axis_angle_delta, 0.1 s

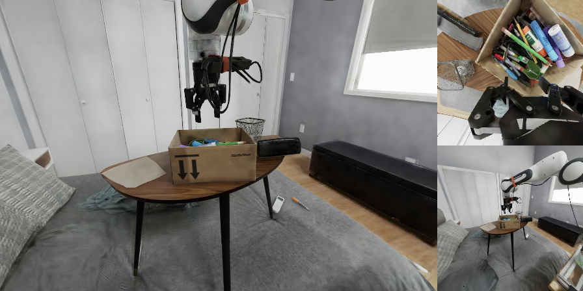R 662 269 153, 8 -5 -100, -19 98 -6, 73. Camera 121 552 261, 82 -48 -31, -52 -86 -3

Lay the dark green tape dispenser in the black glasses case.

position: 0.9 2.1 -0.6; rotation: 0.26 0.65 -0.71 4.4; gripper: 7.3
